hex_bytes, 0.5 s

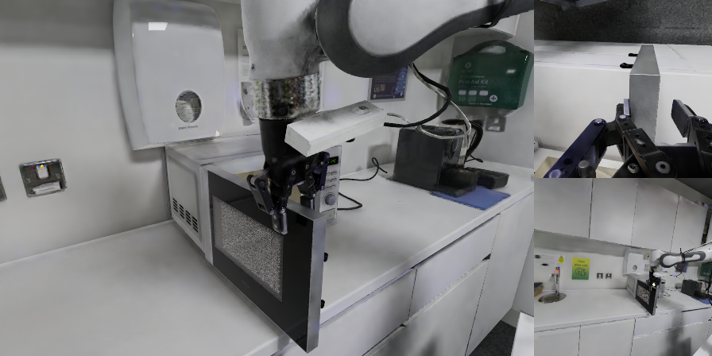R 43 206 437, 10 99 12, -79 15 -60, 48. Camera 442, 0 30 95, 100 0 0

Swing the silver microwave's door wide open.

8008B17DE80181D8926F6
